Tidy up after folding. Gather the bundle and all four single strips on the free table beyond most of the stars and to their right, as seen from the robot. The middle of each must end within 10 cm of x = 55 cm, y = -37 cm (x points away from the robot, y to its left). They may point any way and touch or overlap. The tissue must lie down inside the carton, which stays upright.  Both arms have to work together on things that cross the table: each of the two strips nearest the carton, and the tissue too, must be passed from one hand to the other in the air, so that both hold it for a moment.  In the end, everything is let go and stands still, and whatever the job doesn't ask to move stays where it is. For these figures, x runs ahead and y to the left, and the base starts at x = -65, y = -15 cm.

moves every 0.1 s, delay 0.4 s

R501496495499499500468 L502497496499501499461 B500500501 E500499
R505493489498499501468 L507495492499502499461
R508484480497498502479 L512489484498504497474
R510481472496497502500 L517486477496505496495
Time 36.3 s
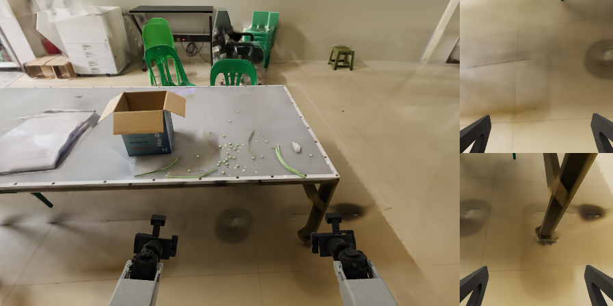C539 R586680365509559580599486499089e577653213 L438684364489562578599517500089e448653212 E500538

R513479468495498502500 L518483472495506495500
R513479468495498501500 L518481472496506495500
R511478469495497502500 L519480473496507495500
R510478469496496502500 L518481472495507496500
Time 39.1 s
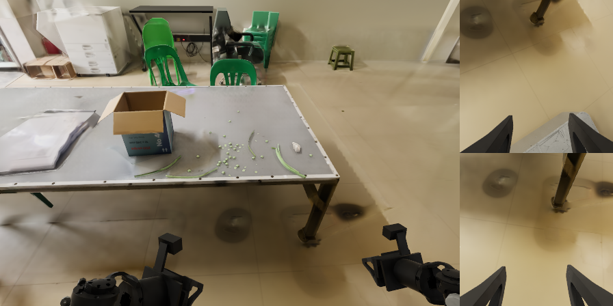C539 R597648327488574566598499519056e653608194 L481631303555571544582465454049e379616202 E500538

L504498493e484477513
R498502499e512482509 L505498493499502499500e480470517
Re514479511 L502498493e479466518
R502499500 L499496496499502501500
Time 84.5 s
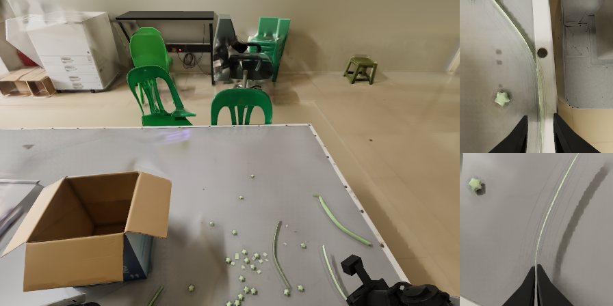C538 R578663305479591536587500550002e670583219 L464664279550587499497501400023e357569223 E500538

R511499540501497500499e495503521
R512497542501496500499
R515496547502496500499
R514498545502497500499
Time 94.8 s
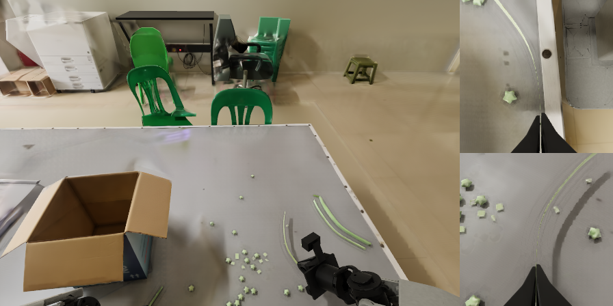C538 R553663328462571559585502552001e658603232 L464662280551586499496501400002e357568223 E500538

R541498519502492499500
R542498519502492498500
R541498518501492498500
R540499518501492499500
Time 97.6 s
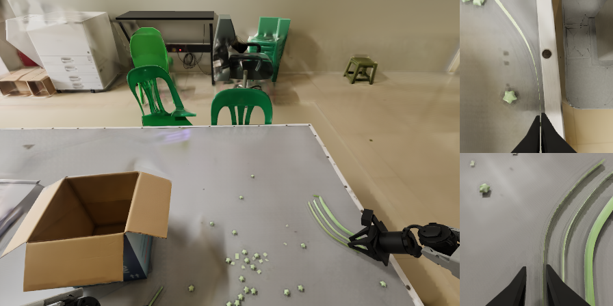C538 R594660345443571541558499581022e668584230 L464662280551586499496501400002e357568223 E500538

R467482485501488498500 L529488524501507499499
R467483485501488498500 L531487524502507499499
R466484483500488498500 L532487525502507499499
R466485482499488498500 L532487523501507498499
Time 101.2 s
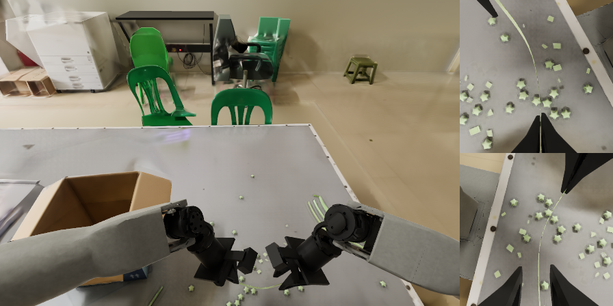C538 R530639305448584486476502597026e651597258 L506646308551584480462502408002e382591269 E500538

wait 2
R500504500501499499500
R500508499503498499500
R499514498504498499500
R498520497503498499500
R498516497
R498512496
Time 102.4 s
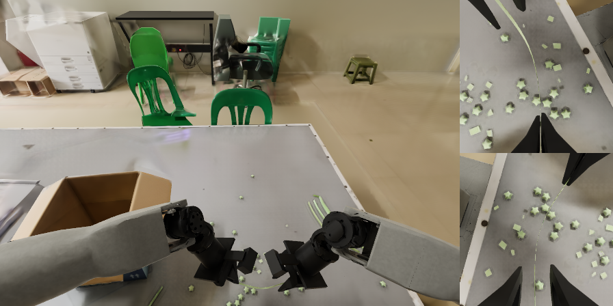C538 R530644306450586489474497596026e651597258 L506646308551584480462502408002e382591269 E500538

R499502499
R499502499
R499502498
R500501499
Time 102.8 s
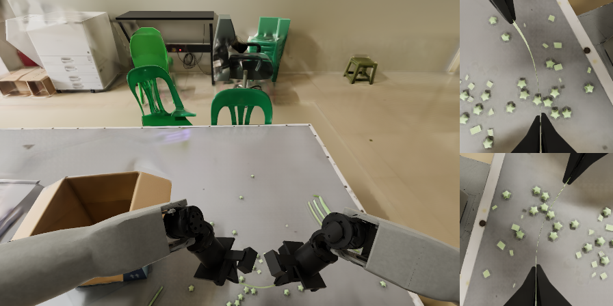C538 R530644306450586490474496597001e651597258 L506646308550584481462502408002e382591269 E500538

R500501499
hold
L500500500500500500521
L501500500500500500521
L501500501500500500516
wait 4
R500502501 L498495500
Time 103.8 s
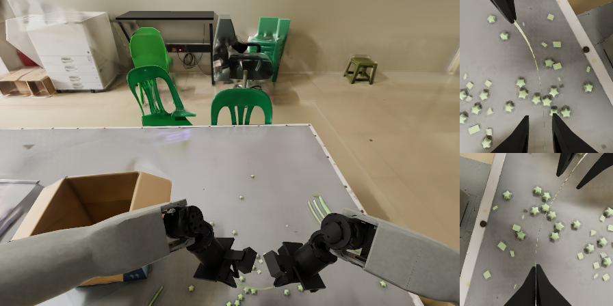C538 R530645306450586489474497597001e651598258 L505646308550584480462501408021e382591269 E500538

R500505501 L496490500
R507509504500503500500 L488487497500496500500
R513512508500505500500 L480487493500493500500
R522513514500510501500 L471498486499490501500
R530512519500513501500 L466507481499489502500
R535510521500514500500 L465512477498488502500
R535510520499514500500 L465512475498488502500
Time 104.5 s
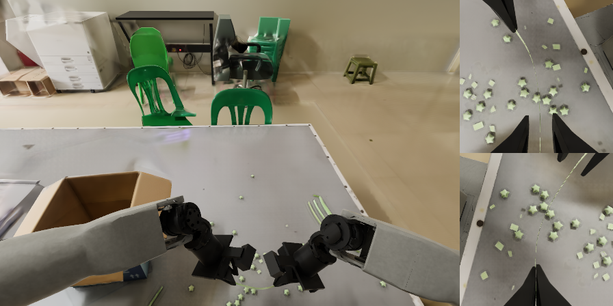C538 R531648307449586490476497597001e652598256 L503641308552584483465503406021e379588265 E500538

R534509520499515501500 L465511477498487502500
R534510520499515501500 L465510478498487501500
R534511519499514500500 L465510478499487501500
R534511520499514500500 L465511477498488502500
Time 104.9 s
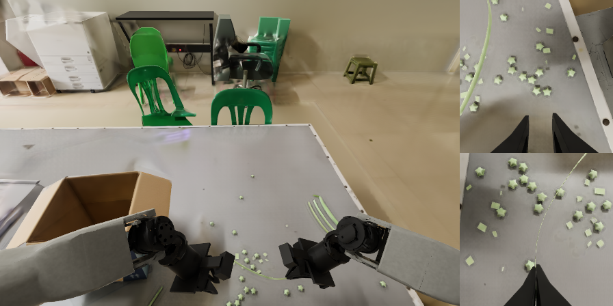C538 R540651314447585499492497600001e656596250 L493643302553584490478502403021e371584254 E500538

R533510520500514500500 L465510476498488502500
R534510520500514500500 L466510478499488501500
R534510519499514501500 L466510477499488501500
R534510520499515501500 L465511476498488502500
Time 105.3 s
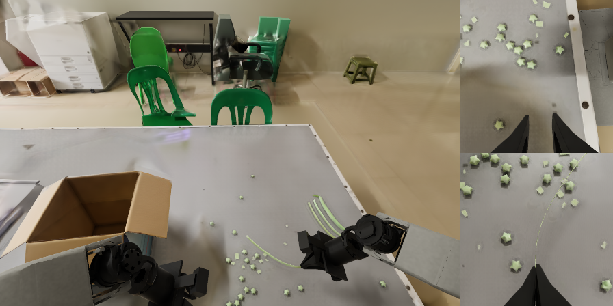C538 R554655323446584510514498599001e660594243 L478647294552585500498501400021e362576236 E500538

R534510520500515500500 L466510476498488501500
R533510519500514500500 L466509478498489501500
R532510519499514501500 L464509482498491501500
R533510520499514501500 L463508486499493501500
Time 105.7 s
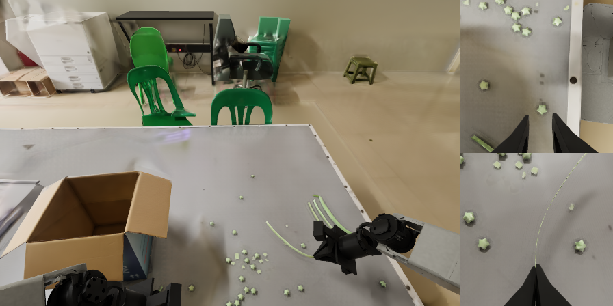C538 R566658332448583520534498594000e662592239 L466649287551586509514502401021e357565222 E500538

R532510519500513501500 L462507492499495501500
R530511517500512500500 L460507494499497501500
R520516510500508500500 L459507497499497501500
R511520505500504500500 L459507496e501474488
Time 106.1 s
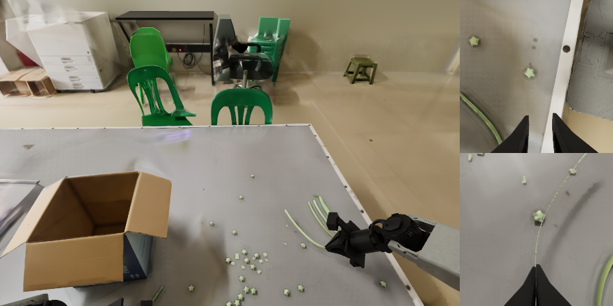C538 R576661339451582529549499587000e663592236 L456652281550586513525501403021e355555212 E500538

R503517501 L459508496499498501500e502475491
R499513501 L459509493499498501500e502477491
R499505501 L470509492
R500503500 L475508494
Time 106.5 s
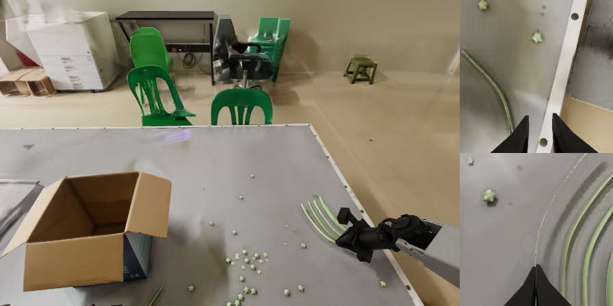C538 R587667345456582536561499579000e663593235 L440654280549586515530500405021e355546204 E500538

L479506499
L481506499500499500500
L484510502
L490511502
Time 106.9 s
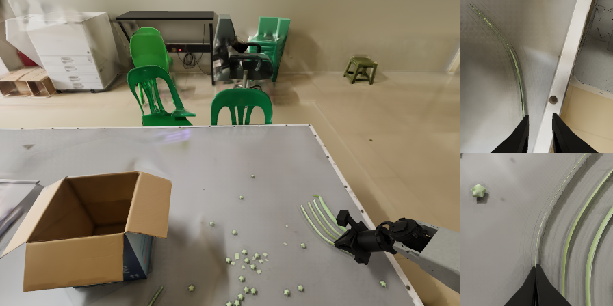C538 R586669345455582536562499579000e662594235 L428656279547587516532500405021e355540201 E500538

L494511502
L498510502
L498509501
L498506500
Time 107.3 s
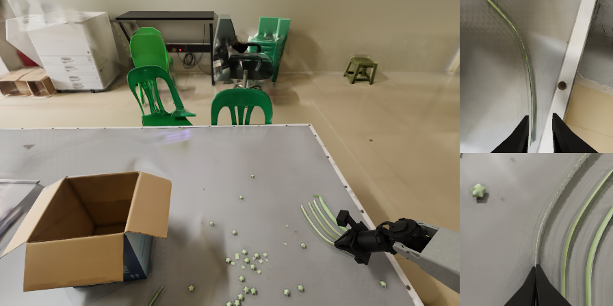C538 R586669345455582536562499579000e662594235 L422658280547587517533501405021e355539201 E500538

L499506500
L500507501
L500508502
L501506500
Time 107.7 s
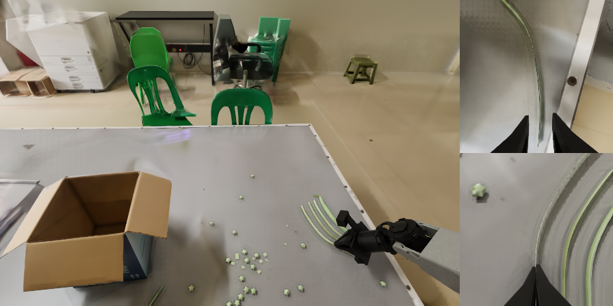C538 R586669345455582536562499579000e662594235 L421661282547586517533501405021e355541202 E500538

L500504498
L500502498
L500502498
L500502498
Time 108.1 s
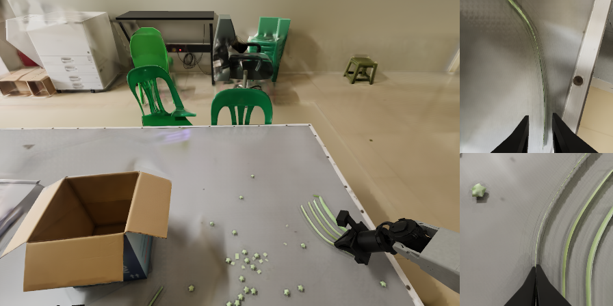C538 R586669345455582536562499579000e662594235 L421663283547586517533501405021e355543203 E500538

L500502498
L500502498
hold
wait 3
R500500500500500500514 L500503499
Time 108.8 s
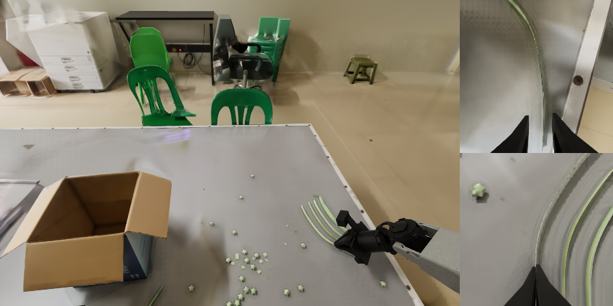C538 R586669345455582536562499579000e662594235 L420664283547587517533501405021e355543203 E500538

R500500500500500500514 L501506498
R500500500500500500512 L501513497
L501517498
R500496500 L501514499
R500492500 L501509500
R499483500 L500503501500500499495
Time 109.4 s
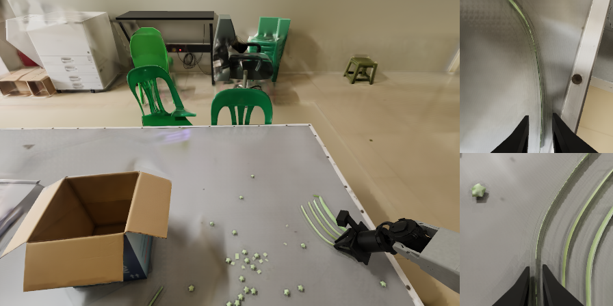C538 R586669345455582536562499579013e662594235 L421666282547587516532500405021e355545204 E500538

R499475500 L500501501500499500495
R496472498500499500513 L499500500500499500495
R495472499500498500513 L499500500500500500495
R491479496500496500508 L499500500500500500495
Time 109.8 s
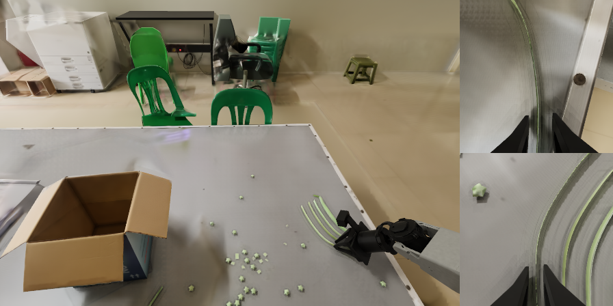C538 R586669345455582536561499579014e662594235 L421670282548586516532500405020e355547206 E500538

R487485492500494500500 L500500500500500500495
R485489491500494500500 L500500500500500500495
R485489491500494500500 L500500500500500500495
R486491490500494500500 L500500500500500500495
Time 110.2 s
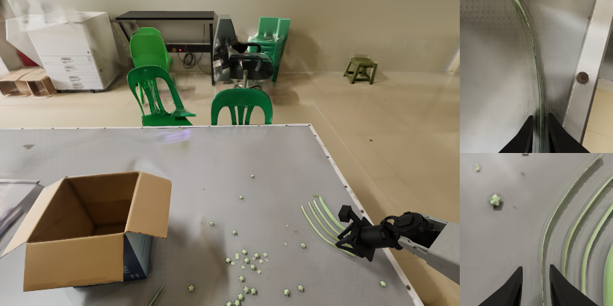C538 R585661344455582535560499580025e664591234 L421670282548586517532500405012e355547206 E500538

R486491490500494500500
R486490490500494499500
R485490491500494499500
R484489491500493500500 L500500500500500500508
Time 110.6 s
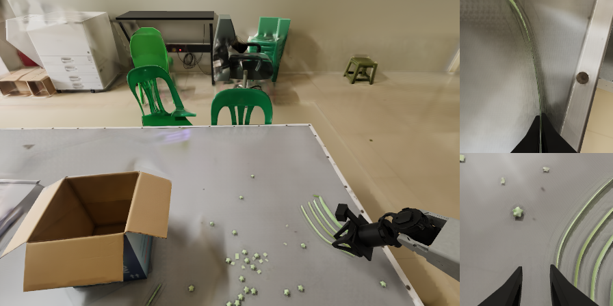C538 R580656341452582531554500584026e664590235 L421670282548586517532500405002e355547206 E500538

R485490491500494500500
R485490491500494500500 L499498501
R484490490500494500500 L499497501
R484491490500494500500 L499489503
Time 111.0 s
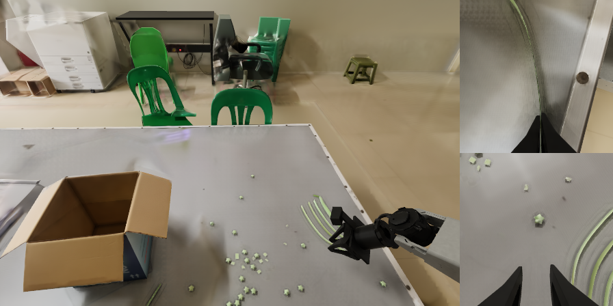C538 R574654337450582527547499589026e664589236 L421670282548586517532500405001e355547206 E500538

R483490490500493500500e500495507 L500481504
R483490490500493500500e500495508 L507477504
R485487493501494500500 L514475506501502500500
R485487494501494500500 L527482504501504500500
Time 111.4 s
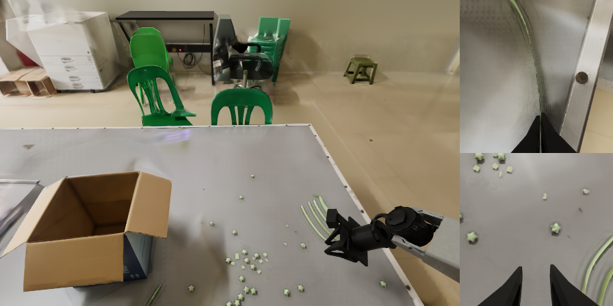C538 R569651332448583522539499592026e664588237 L421670281548586516532499405002e355546205 E500538

R484489492500494500500 L534489503501504500500
R483489491500494500500 L540493502500504499500
R483490490500493500500 L541494503500505499500
R484491489500493500500 L540493504501505499500
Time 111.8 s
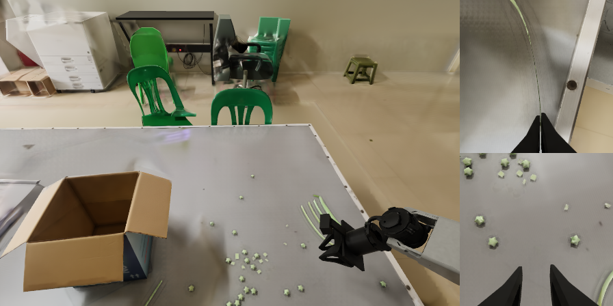C538 R564649328447583517531500595026e664588239 L424663282548587515531499405002e355544204 E500538

R484490491500494500500 L540493504501505499500
R483490490500494500500 L540493504501505499500
R483490490500494500500 L540493505501506499500
R483490490500493500500 L539493508501507499500
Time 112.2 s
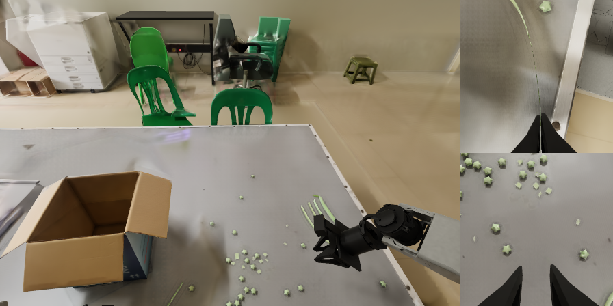C538 R558646325446583512522500598026e663588241 L439660282549586511525499403002e355550208 E500538

R484490490500493500500 L538492512501507499500
R484490491500494500500 L537491517501508499500
R484490490500494500500 L536490519501509498500
R483490490501494500500e497497512 L536490521502509498500
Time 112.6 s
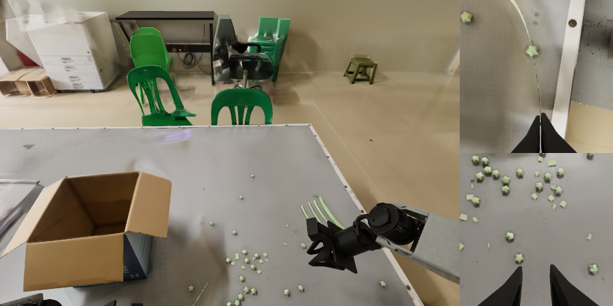C538 R552643320445584507514500599026e662589244 L454658283550586508518498402002e355559215 E500538

R483490490501494500500e497496512 L535491522502509499500
R484488492501494500500 L534491522501509499500
R484488492500493500500 L536490523501509499500e517537531
R484489491500493500500 L536490523502508499500e519536531
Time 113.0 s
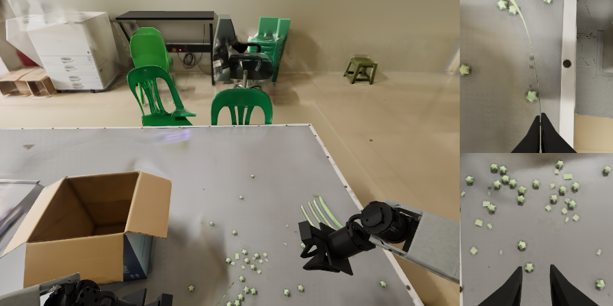C538 R547641317445584503507501600026e661589246 L466655287552585503508498400002e358569224 E500538

R484489491500494500500 L537493519501508498500
R484490489500494500500 L536497511498509499500
R484490489500494500500 L535492519501509499500
R485492491500494500500 L533488523502508499500
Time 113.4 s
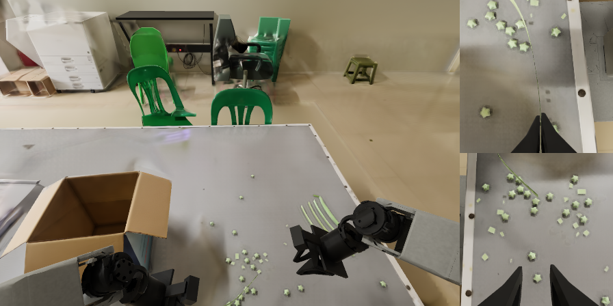C538 R542638313445584499499500600026e659589250 L478651296552585498495501400002e363581236 E500538

R487494492500495500500 L529489520502507499500
R490496494501496500500 L523492515501505499500
R492499495500497500500e497496508 L519495511501505499500
R494501496e498496507 L515496509501504500500
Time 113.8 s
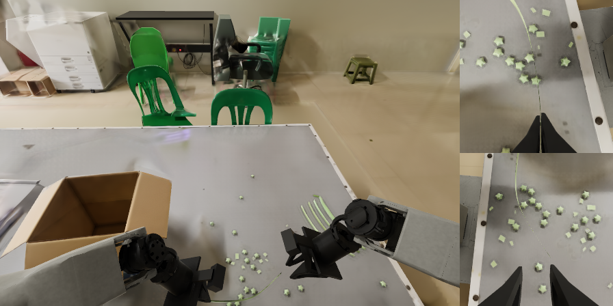C538 R535635309446584494490501599026e657590254 L492649302552585490482500402002e372592249 E500538

R495500500501499500500 L512496509501503500500
R496500500 L511495508501503499500
R496500499500499500500 L509497506
R497500499 L507498505500502500500
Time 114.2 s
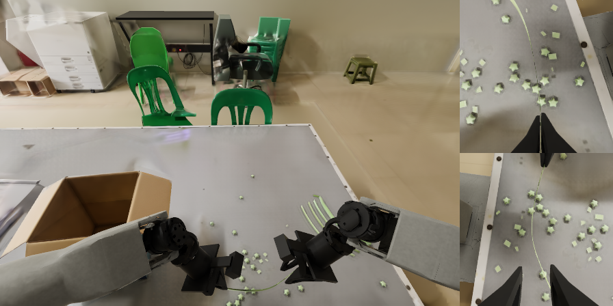C538 R533636306447584491486502599026e655590257 L500647306552584487476500403002e378596257 E500538

R497502500 L506498504
R498504500 L507497506501502500500
R498505500 L508497506
R498503500e500496504 L505498504
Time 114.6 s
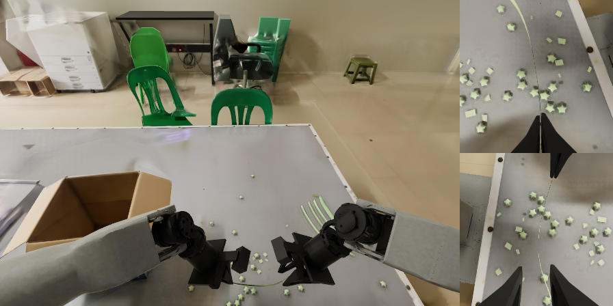C538 R531636306447584491485501599026e655590258 L503646308552584486473500404002e381597261 E500538

Re500496503 L502498502
hold
R500496503
R501497502
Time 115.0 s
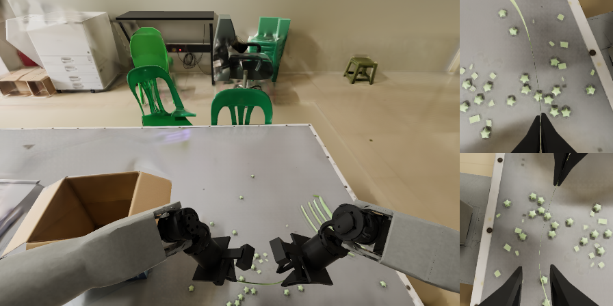C538 R531638306447584491485501599026e655591258 L505646309552584485472501404002e382598263 E500538

R500498501
R500498501
hold
hold
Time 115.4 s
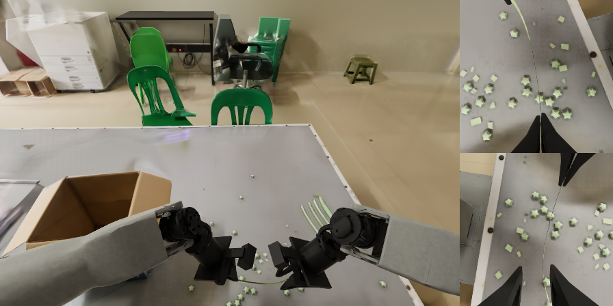C538 R531639305447584491485501599026e655590258 L505645309552584485471501404002e383598263 E500538

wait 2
R499503501501498500500 L500500500500501500490
R499507503501497499500
R499513504500497499500
R497518504500497499500
R497516500
R497511499
R499506499500499500474
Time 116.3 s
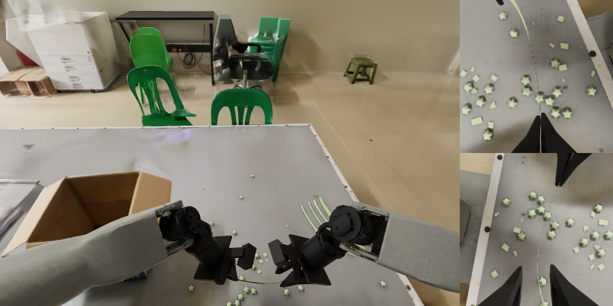C538 R531639307447585491483500598026e654590259 L505645309552584485470501404001e383598264 E500538

R500504499500500500474
R500503498499500500487
R500503498
R500503498
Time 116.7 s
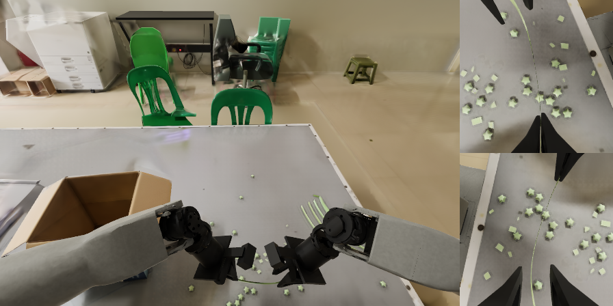C538 R530643308448585490480499598014e653591261 L505645309552584485470501404001e383598264 E500538

R500503499
R500502499
R500502499
hold
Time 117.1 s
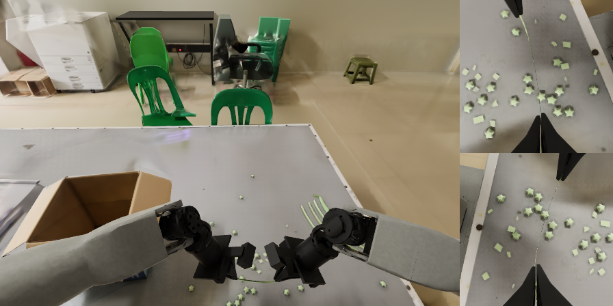C538 R530644308448585490480500598001e653592261 L505646310552584485471501404001e383598264 E500538

hold
L500500500500500500521
L500500501500499500521
L501500501500499500516
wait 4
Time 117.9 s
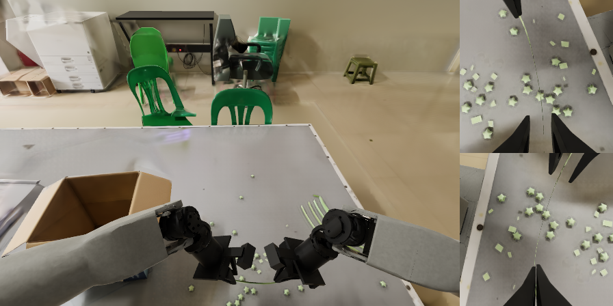C538 R530644308448585489480500598001e652592261 L505646310552584485471501404020e383598264 E500538

R500501500 L498495500
R501504501 L497489499
R505508505500503500500 L492481495
R510513509500507500500 L487473493
R518514516500513501500 L482474489
R525514520500518501500 L481478485
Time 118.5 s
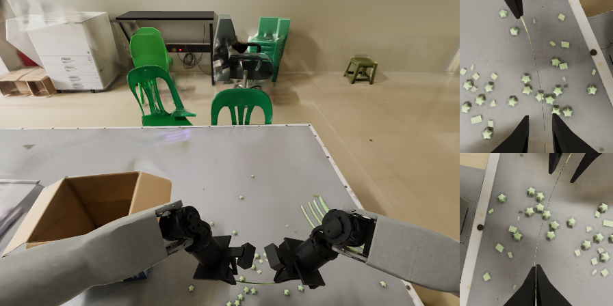C538 R530644308448585489480500598001e653592260 L505645309552584485471501404021e382597263 E500538

R531513525500520500500 L485486486
R532513524499520499500 L490491491
R530513523499520500500 L495496497
R529513523500520500500 L499498499
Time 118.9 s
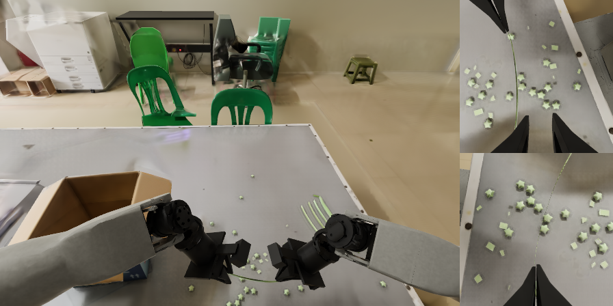C538 R534649313445584498494499600001e654593256 L500635305552584485471501404021e378592261 E500538

R530514522499520500500
R530514521499520500500e507497487
R530514522499520500500e506497489
R531511525500520500500
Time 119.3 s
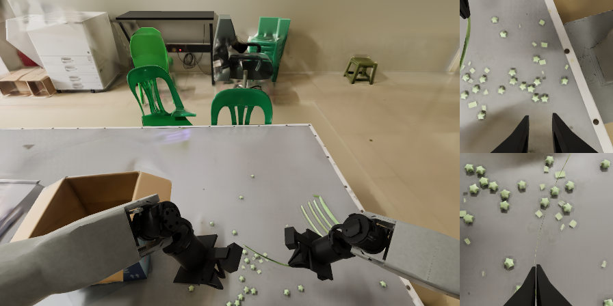C538 R543652323446583512519498598001e658593250 L497633303552584485471501404021e375590258 E500538

R530512525500520500500
R529514522499520500500
R528515521499520501500
R527513522500520501500
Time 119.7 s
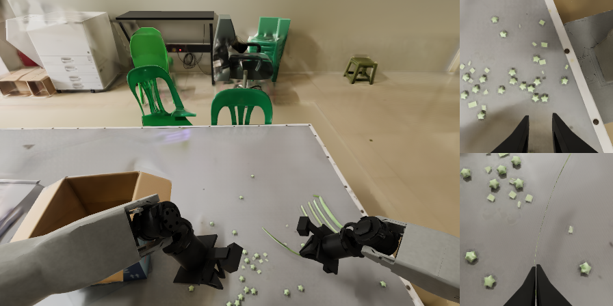C538 R554656332450583527545499589001e659593245 L497633303552584485471501404021e375590258 E500538

R524515519500518501500e499504498
R520516516499515501500e498503501
R514517513500509500500
R508519509500505500500 Le498495501
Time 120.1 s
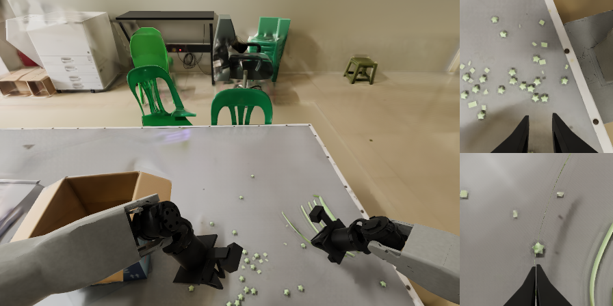C538 R566660343460582540569498572001e660595242 L497633303552584485471501404021e375590258 E500538

R502515504 Le498494501
R500512500
R500506500501501500514
R500502501501500500514 L499502499
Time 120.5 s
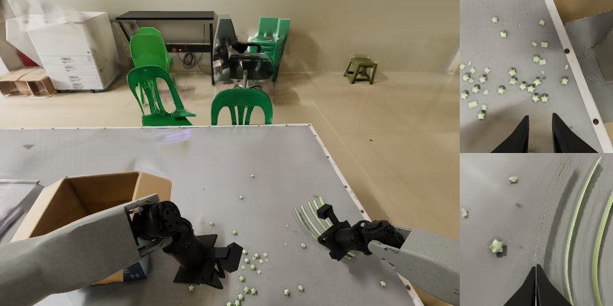C538 R573667349467582547581500559001e659597241 L498632303552584485471501404021e375589258 E500538

R500502500500500500512e501497503
hold
R502499502
R502498502
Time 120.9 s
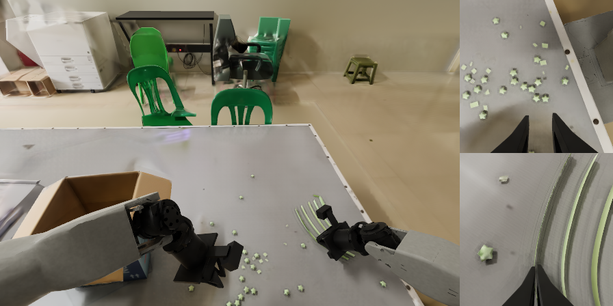C538 R574669350467582548582499558012e658599242 L498632303552584485471501404021e374588258 E500538

hold
R500494500
R500487500
R502474501
